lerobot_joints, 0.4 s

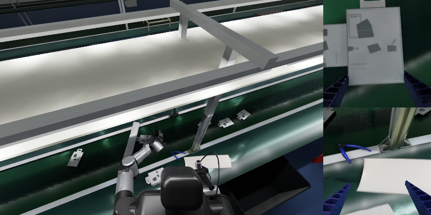R joints 25 -12 8 -135 -12 48 -93, 336 -216 88, 80 12 -59, 14 -99 -2, 103. L joints -69 24 -61 -53 45 58 43, 562 84 43, 47 -3 -88, -7 -100 0, 95. Camera -50 38 1284, 65 0 -76, -2 -100 -2
{"right_j1.pos": 24.9, "right_j2.pos": -11.7, "right_j3.pos": 7.7, "right_j4.pos": -134.7, "right_j5.pos": -12.0, "right_j6.pos": 48.0, "right_j7.pos": -92.9, "right_grip.pos": 100, "left_j1.pos": -68.7, "left_j2.pos": 23.5, "left_j3.pos": -61.1, "left_j4.pos": -52.6, "left_j5.pos": 45.3, "left_j6.pos": 58.1, "left_j7.pos": 42.8, "left_grip.pos": 92}

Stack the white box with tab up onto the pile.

{"right_j1.pos": 24.9, "right_j2.pos": -11.7, "right_j3.pos": 7.7, "right_j4.pos": -134.7, "right_j5.pos": -12.0, "right_j6.pos": 48.0, "right_j7.pos": -92.9, "right_grip.pos": 100, "left_j1.pos": -68.7, "left_j2.pos": 24.0, "left_j3.pos": -61.2, "left_j4.pos": -59.7, "left_j5.pos": 41.0, "left_j6.pos": 66.0, "left_j7.pos": 28.8, "left_grip.pos": 85}
